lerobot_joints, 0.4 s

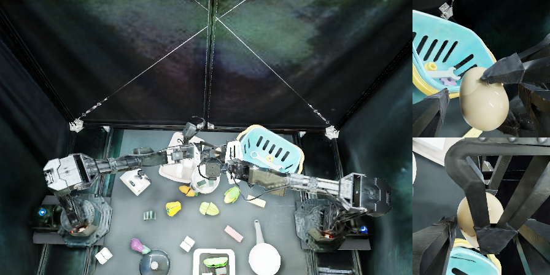R joints -14 -3 16 -41 47 -6, 211 -60 231, 60 41 -69, 73 7 68, 42. L joints 28 10 24 30 -28 -70, 220 -56 228, 24 -96 -16, -65 -28 71, 60. Camera -224 22 1237, 44 -2 -90, 2 -100 3
{"right_j1.pos": -14.5, "right_j2.pos": -3.4, "right_j3.pos": 15.9, "right_j4.pos": -41.3, "right_j5.pos": 47.0, "right_j6.pos": -6.0, "right_grip.pos": 69, "left_j1.pos": 27.9, "left_j2.pos": 10.1, "left_j3.pos": 23.7, "left_j4.pos": 29.7, "left_j5.pos": -28.3, "left_j6.pos": -70.3, "left_grip.pos": 100}

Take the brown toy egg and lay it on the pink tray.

{"right_j1.pos": -14.5, "right_j2.pos": -3.4, "right_j3.pos": 15.9, "right_j4.pos": -41.3, "right_j5.pos": 47.0, "right_j6.pos": -6.0, "right_grip.pos": 52, "left_j1.pos": 27.7, "left_j2.pos": 10.7, "left_j3.pos": 23.5, "left_j4.pos": 30.7, "left_j5.pos": -28.3, "left_j6.pos": -71.4, "left_grip.pos": 56}
